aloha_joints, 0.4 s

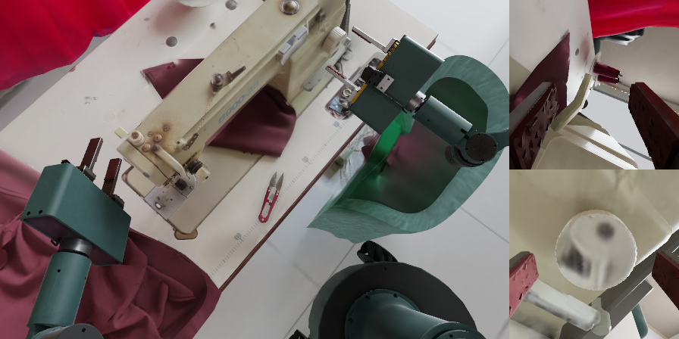R joints 115 -71 20 82 -67 -60 -117, 540 -268 113, 100 0 -1, 0 -73 69, 69. L joints -122 -95 108 -74 -47 47 -63, 693 150 162, 61 -72 -34, 41 -9 91, 41. Camera 412 127 687, 18 -20 -96, -75 -66 0
[-2.132, -1.652, 1.887, -1.297, -0.812, 0.815, -1.100, 0.48, 2.013, -1.232, 0.356, 1.428, -1.165, -1.047, -2.034, 0.80]

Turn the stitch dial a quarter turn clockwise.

[-2.132, -1.652, 1.887, -1.297, -0.812, 0.815, -1.100, 0.49, 2.048, -1.250, 0.359, 1.381, -1.149, -1.025, -2.017, 0.79]
